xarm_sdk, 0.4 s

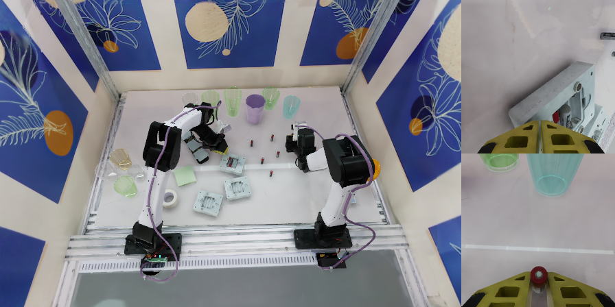R 436 -261 37, 85 4 -52, 5 -100 0, 9. L 366 42 39, -29 -59 -75, -42 -63 66, 0. Camera -203 24 971, 52 -1 -86, -3 -100 -1
right.set_servo_cartesian([436.0, -260.6, 36.8, -180.0, -58.7, 2.7])
right.set_gripper_position(84)
left.set_servo_cartesian([365.9, 41.6, 39.0, 138.9, -3.8, -30.4])
left.set_gripper_position(0)

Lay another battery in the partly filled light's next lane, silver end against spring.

right.set_servo_cartesian([422.1, -225.4, 89.9, -173.0, -43.6, -3.4])
right.set_gripper_position(0)
left.set_servo_cartesian([366.0, 44.5, 31.7, 140.2, -2.9, -30.5])
